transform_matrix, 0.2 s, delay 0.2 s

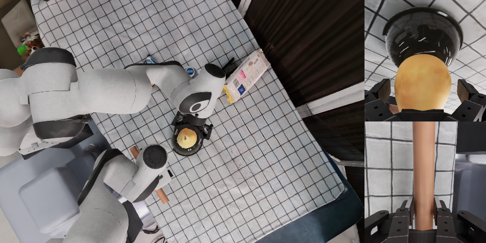R 254 -96 71, -22 -1 -97, -97 -4 22, 25. L 448 -78 82, -49 -38 -79, 61 -79 0, 85. Camera 394 -125 1347, 5 8 -100, 87 -50 0
right matrix: 0.044 -0.973 -0.225 0.254 -0.999 -0.041 -0.014 -0.096 0.005 0.225 -0.974 0.071; gripper: 0.025
left matrix: 0.623 0.608 -0.492 0.448 0.477 -0.794 -0.376 -0.078 -0.619 0.000 -0.785 0.082; gripper: 0.085

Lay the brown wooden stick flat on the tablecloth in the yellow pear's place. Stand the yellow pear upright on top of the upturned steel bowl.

right matrix: 0.041 -0.974 -0.224 0.248 -0.999 -0.039 -0.014 -0.072 0.005 0.225 -0.974 0.068; gripper: 0.000
left matrix: 0.623 0.608 -0.492 0.479 0.477 -0.794 -0.376 -0.054 -0.619 -0.001 -0.785 0.133
